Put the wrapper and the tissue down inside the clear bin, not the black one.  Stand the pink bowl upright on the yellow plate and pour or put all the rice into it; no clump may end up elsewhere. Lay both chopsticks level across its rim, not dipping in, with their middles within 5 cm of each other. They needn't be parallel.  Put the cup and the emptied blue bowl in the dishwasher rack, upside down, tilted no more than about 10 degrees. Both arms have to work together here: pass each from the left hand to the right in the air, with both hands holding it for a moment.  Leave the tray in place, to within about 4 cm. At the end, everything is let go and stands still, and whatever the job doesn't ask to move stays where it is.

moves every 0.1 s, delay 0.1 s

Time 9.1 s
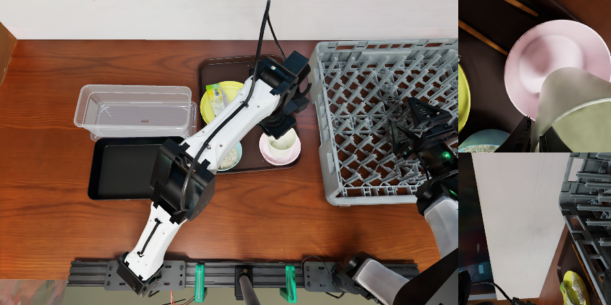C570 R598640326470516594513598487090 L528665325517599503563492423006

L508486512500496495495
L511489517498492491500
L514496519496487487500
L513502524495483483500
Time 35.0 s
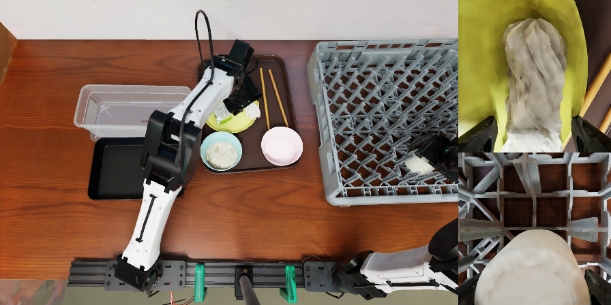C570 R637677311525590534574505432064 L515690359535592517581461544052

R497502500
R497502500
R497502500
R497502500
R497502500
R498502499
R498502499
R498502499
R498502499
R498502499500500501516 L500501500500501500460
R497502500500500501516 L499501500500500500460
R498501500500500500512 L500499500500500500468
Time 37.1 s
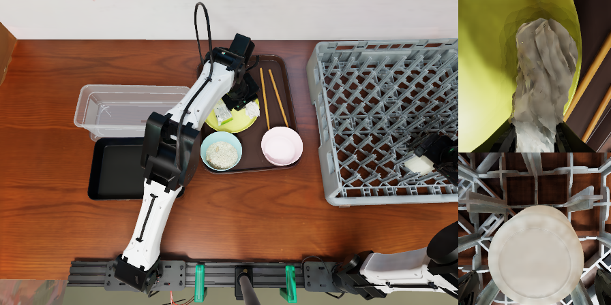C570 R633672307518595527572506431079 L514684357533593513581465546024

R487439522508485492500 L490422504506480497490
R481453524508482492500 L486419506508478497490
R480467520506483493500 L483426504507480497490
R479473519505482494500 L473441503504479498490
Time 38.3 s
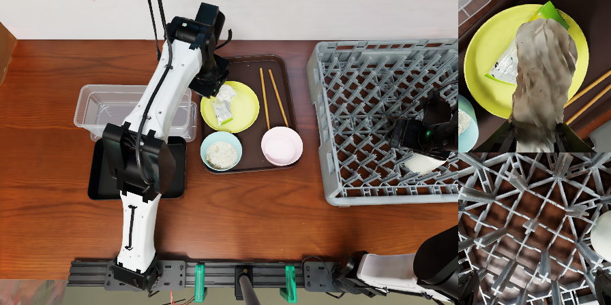C570 R608661316502595530597506476079 L489660354517597518549476584024

R473482513505482498500 L450480491498482503490
R473482515505482497500 L449481491498481503490
R473482515505483497500 L450481490498482503490
R473482516505483498500 L450481490498481503490
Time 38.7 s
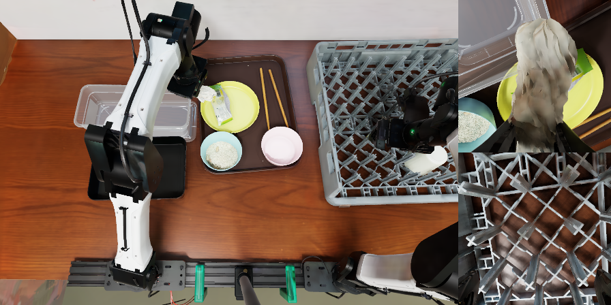C570 R598661317495596528600507494079 L475660352511598514535483592024

R474482517505483498500 L450481489497481503490
R475482519505483498500 L450482489497482503490
R474482521505482499500 L451486491498482503490
R472484522505481499500 L452490493499483504490
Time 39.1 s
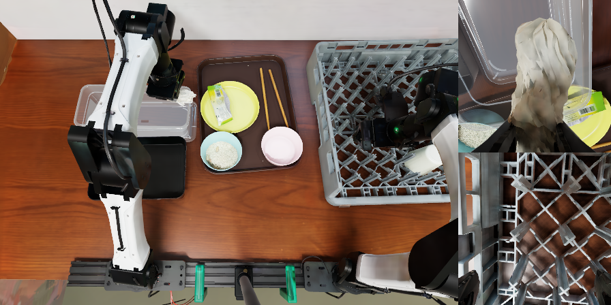C570 R588661318489596524599508512079 L461660348505600506518493598024

R474485521505483499500 L458493493499484504490
R471485521505482499500 L469508492498488503490
R468485522505480500500 L480521492498492502490
R474485521506483500500 L487519493499495501490
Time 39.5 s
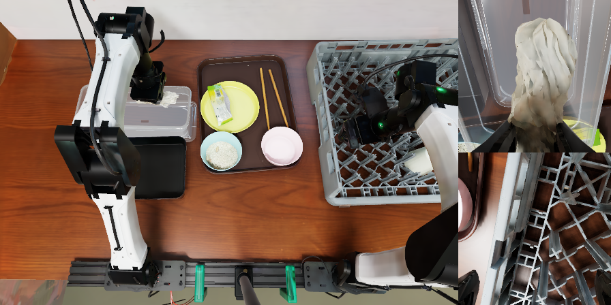C570 R578661321483597519595510531079 L450664347501600503506497600024

R472486521505483500500 L490518494499496501490
R470487521505482500500 L491520496500497501490
R473487521505484500500 L491517496500497501490
R477488519505486501500 L491517495499497501490
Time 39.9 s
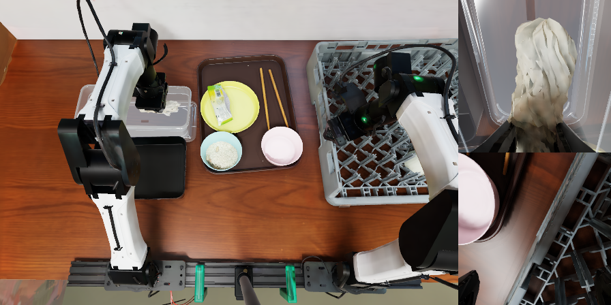C570 R568662323479597514587512548079 L449674346501600500505500600024

R483487518506489500500 L491517496499497501490
R484487518506490500500 L492518496499497501490
R485487516506491500500 L492518495498497501490
R489487515506494501500 L492514495498497501490
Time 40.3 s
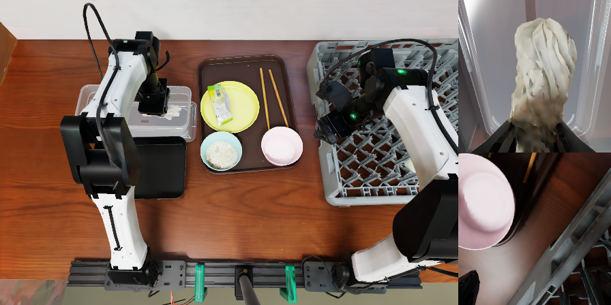C570 R562663325477597511581513558079 L449680346501600501504499600024

R492487515506495501500 L492514495497497501490
R493486515506496501500 L492513495498497500490
R493486515506496500500 L492513496498497500490
R493486514506497500500 L492512495498497500490
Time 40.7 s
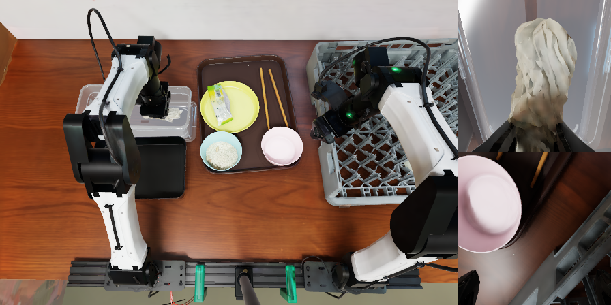C570 R560663326476597509578514561079 L449683346501600500504500600024

R493487514506497500500 L492512495498497500490
R494487515506497500500 L492512495498497500490
R495487515506497500500 L492510495498497500490
R496486514506498501500 L492507495498497500490
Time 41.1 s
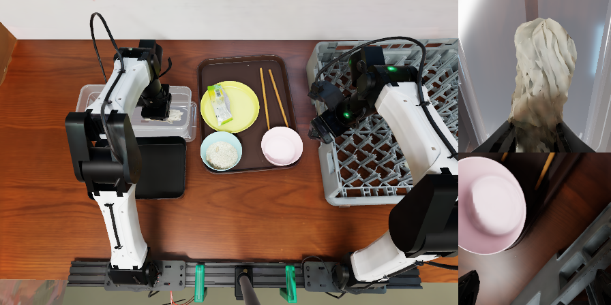C570 R559664326475597509576514563079 L449686346501600500504500600024

R496485514506499501500 L492504496498497500490
R497485513506499501500 L492503496498497500490
R497486513506499500500 L492503496499497500490
R498489510504499500500 L493502498
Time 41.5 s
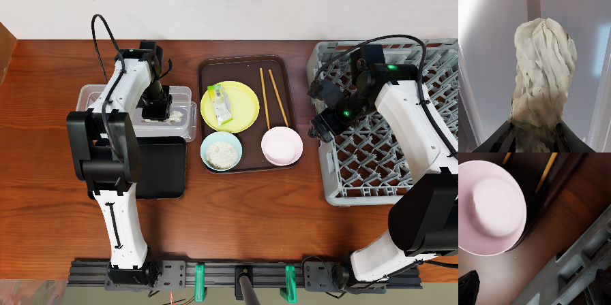C570 R558662327475596510576513564079 L449687346501600499504501600024

R498493506 L494501497
R499496504 L497499498
L499499499
hold
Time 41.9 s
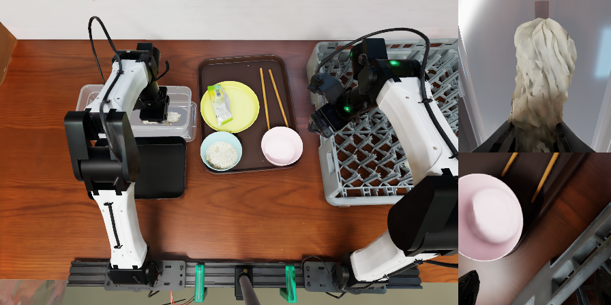C570 R558660329475596513575511565079 L447688345501600497502503600024

L500497501
L500497501
L500497501
L500497501
L500497501
L500497501
L500497501
L500497501
L500498501
L500497501
L500497501
L500498501
L500498501
L500498500
L500498500
L500498500
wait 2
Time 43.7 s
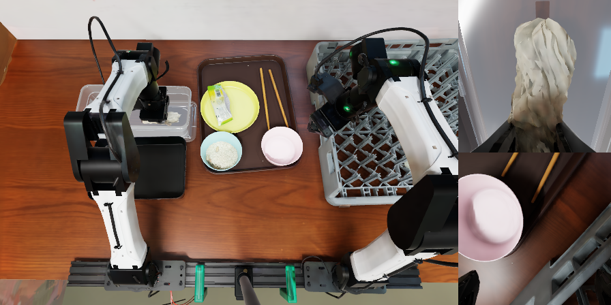C570 R558660329475596513575511565079 L447688345501600498502502600024

R494503501500497500460 L500500500500500500520
R488506503500494500460 L500500500499500500520
R479510504499489500477 L500489500501500500516
R474512505498485501495 L500478502
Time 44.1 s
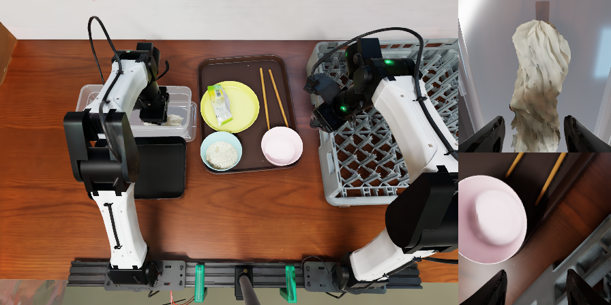C570 R555661330475596511573512568039 L447688345501600498502502600042

R475511505498485501500 L500463503504500500500
R478509505499487501500 L500453508506500500500
R483506504500489501500 L500452511508500500500
R486504503500491501500 L501453512508501500500
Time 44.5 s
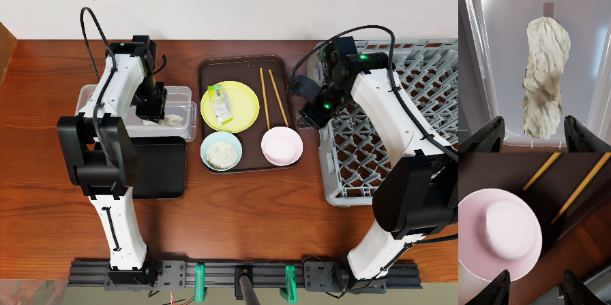C570 R547665332473596505562513577035 L447678344501600499501501600042

R489504502500492501500 L501454509506502501500
R490505502500493501500 L502453509506502501500
R493504501500495501500 L512457511507509502500
R496502500 L521462513507517503500
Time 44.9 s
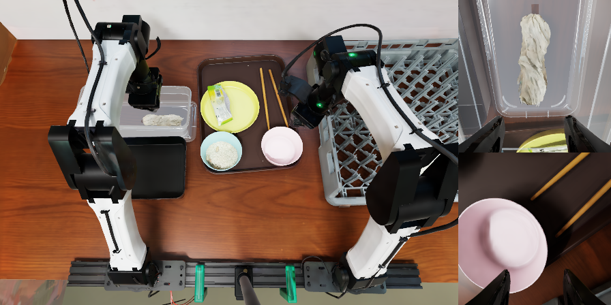C570 R543667333473596503556514582035 L447664346501600504502496600042

L529476512505523504500
L536489512503527505500
L536505509500528505500
L534514509498528506500
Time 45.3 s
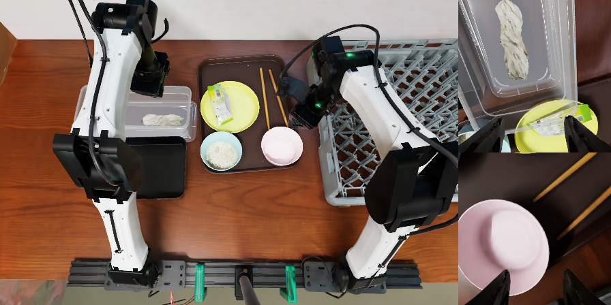C570 R543667333472596502554514583035 L455652349499599513520488597042

L533519509497529507500
L534519509497529507500
L534519509498529507500
L534520509498529507500
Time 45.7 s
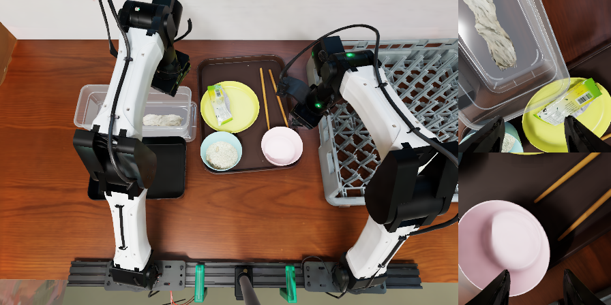C570 R543667332472596502554514583035 L465654351498599514545489588042

L534522508498529507500
L534524508498529507500
L534526507498529508500
L534527507498529508500
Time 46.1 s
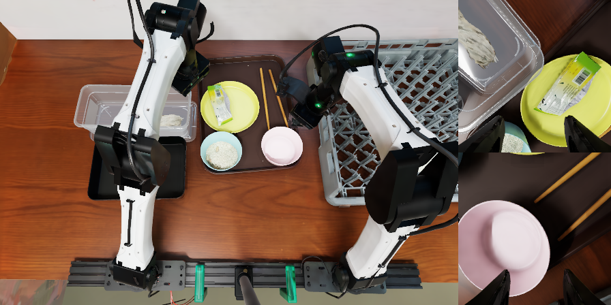C570 R543667332472596502554514583035 L475656353497599515567491573042

L533529507498528508500
L529528506498525507500
L524526505498521506500
L520523505499518505500
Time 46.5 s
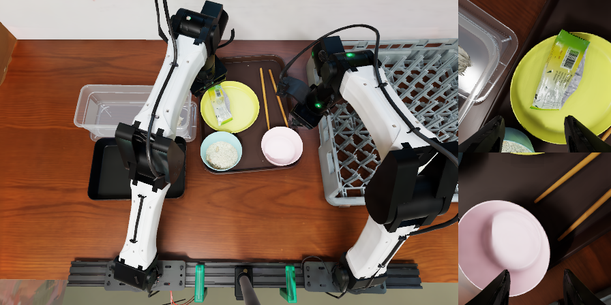C570 R543667332472596502554514583035 L483661354496599515583495555042

L518521505499515504500
L517521504498513504500
L516523503498512504500
L513522501498510504500
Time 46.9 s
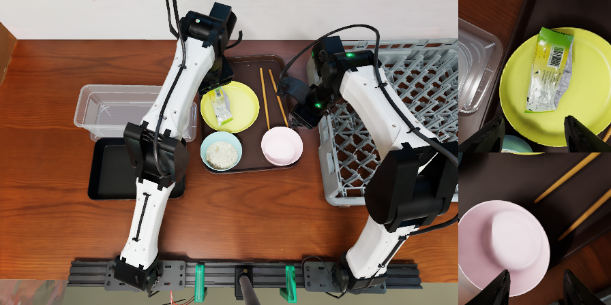C570 R543667332472596502554514583035 L487663356496598518589495545042

L512521499497509504500
L512521498496509504500
L513522499497510504500
L513521499497508504500
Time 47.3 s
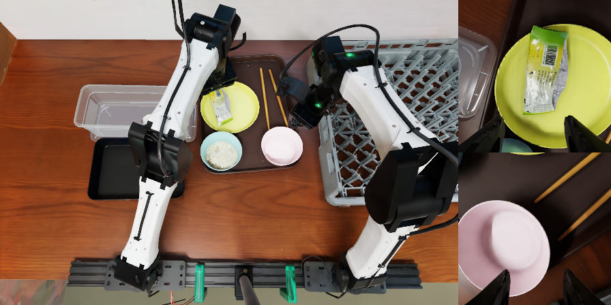C570 R543667332472596502554514583035 L489664357496598518592497539042

L510519499497507503500
L508519498497505503500
L507518499497504503500
L507518498497504503500
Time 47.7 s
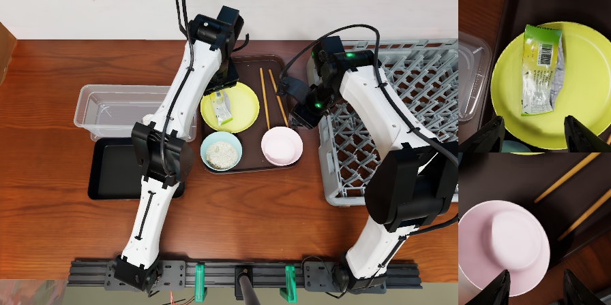C570 R543667332472596502554514583035 L490665357496598518593497536042

L507517498497504503500
L506515498497503502500
L504510499
L501502500
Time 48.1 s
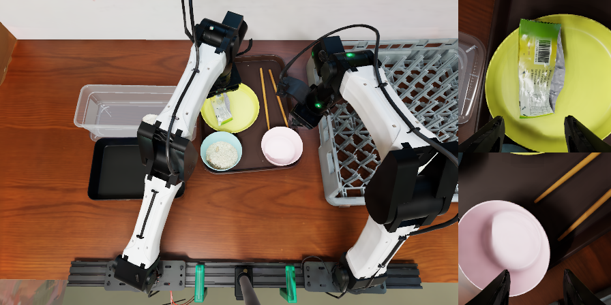C570 R543667332472596502554514583035 L492670357494599516594500533042

L500497501
L500496501
L500497501
hold
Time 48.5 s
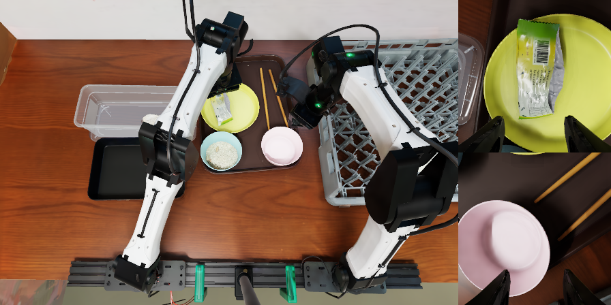C570 R543667332472596502554514583035 L492669357494598517594500533042

L499504499
L499504498
L499504498
L499504498
L499503499
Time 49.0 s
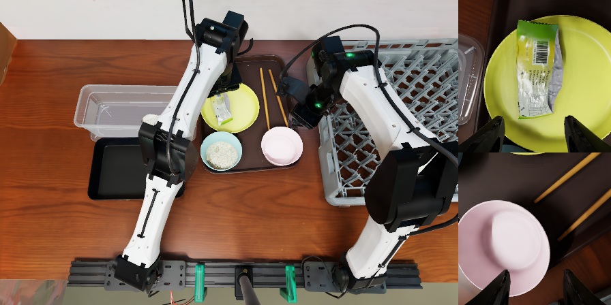C570 R543667332472596502554514583035 L492669357494598516594500533042

hold
hold
hold
R501506500 L499511501498502498534
R501512500 L499521503497503495534
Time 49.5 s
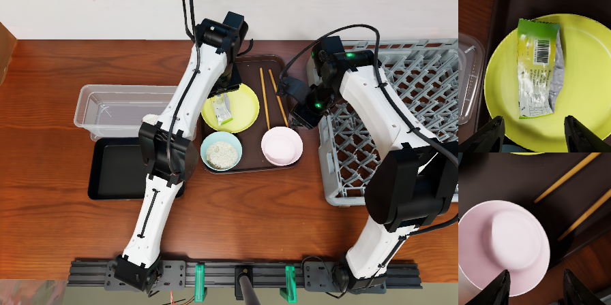C570 R543667332472596502554514583035 L492670357494599516594500533050

R502521499 L500526503496505493517
R502530496 L499520505496505491500
R502534493496500500500 L498513507498503492500
R503533492496500500500 L499516507498502493500
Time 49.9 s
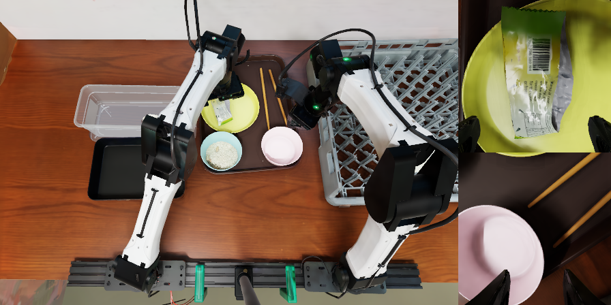C570 R542671334471596504554513583035 L492681357498599511596499529075

R502530493497500500500 L500521503496501496500
R502527493 L500522502496501497500
R502520493 L499514503498500498500
R502518493 L499503506
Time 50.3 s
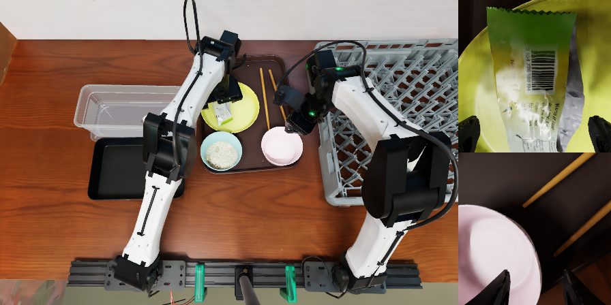C570 R542679334471596503554513583035 L492689357500600506596499528075

R502517494 L500498507502499497500
R502518493 L500499506501499497500
R502517492 L499500505501500497500
R502515493 L499501505501500497500
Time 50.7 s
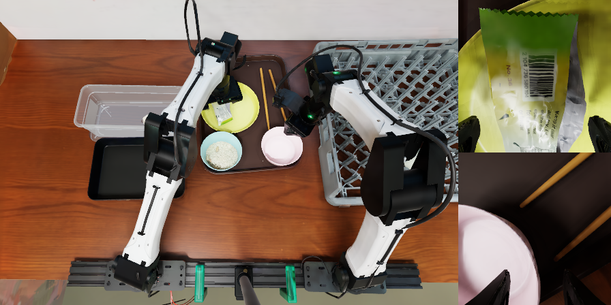C570 R542682334471596503554513583035 L492690358500600507596498527075

R502515494 L499502505
R502516494 L498502503
R502515493 L498502503
R502512492 L498501503
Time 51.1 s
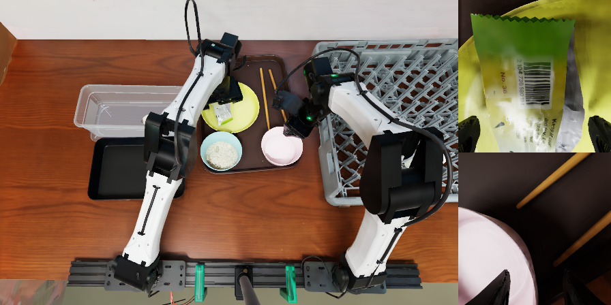C570 R542685334471596503554513583035 L492691358500600507596498527075

R502509493 L498498503
R502508494 L498498504
R502508494 L498498504
R502508494 L498498504
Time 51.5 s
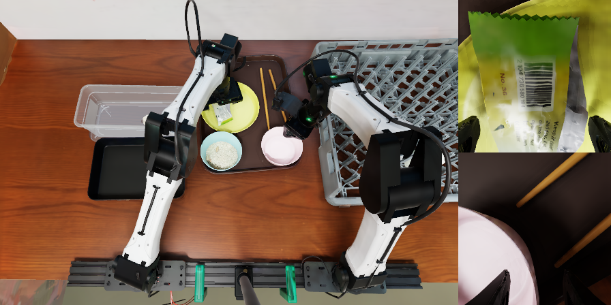C570 R543686333471596503554514583035 L492691358500600507596498527075

R502506495 L498498503
R502503497 L499498503
R501501499 L501498502
L501498501
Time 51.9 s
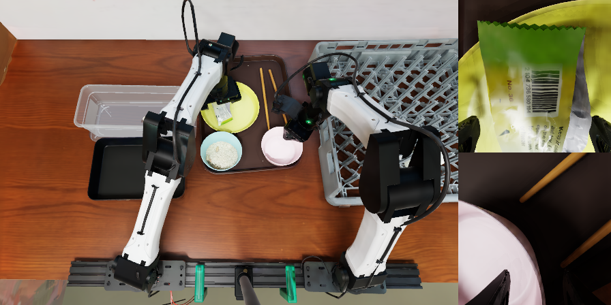C570 R543687332472596501553515583035 L492691359502600507596496528075

L501498501
L501498501
L501498501
L501498501
L501498501
L501498501
L500498501
L500498501
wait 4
